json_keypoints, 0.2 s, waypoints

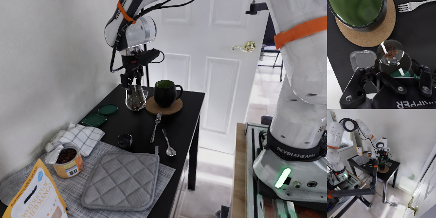R 577 -252 103, 1 0 -100, 9 100 0, 74. Camera 168 501 541, 29 -79 -54, -95 -32 -4
{"arm": {"points": [575.4, -252.2, 222.6, 572.2, -298.6, 102.4, 581.1, -205.0, 102.8]}}

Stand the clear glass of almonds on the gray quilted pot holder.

{"arm": {"points": [553.5, -193.1, 276.3, 551.2, -219.6, 156.2, 556.5, -165.8, 156.5]}}
